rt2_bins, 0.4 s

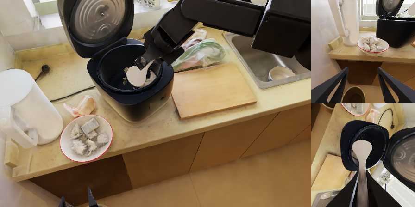R 577 -53 301, 39 23 -89, 74 50 46, 16. L 307 253 89, 97 7 -24, 7 -100 0, 70. Camera 113 71 773, 54 -15 -83, -27 -96 0

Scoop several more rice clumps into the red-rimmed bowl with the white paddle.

0 141 128 134 95 111 203 255 128 128 128 128 128 128 75
